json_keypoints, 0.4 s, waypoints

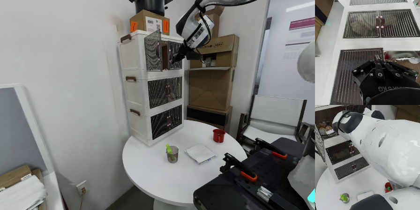R 779 -60 626, 79 17 -59, -21 98 0, 0. Camera -5 477 594, 86 -42 -30, -46 -89 -6
{"arm": {"points": [684.7, -80.2, 697.0, 781.6, -69.7, 626.2, 777.3, -50.1, 626.1]}}

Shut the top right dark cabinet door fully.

{"arm": {"points": [695.4, -78.5, 695.3, 793.3, -67.6, 626.0, 789.0, -48.0, 626.0]}}
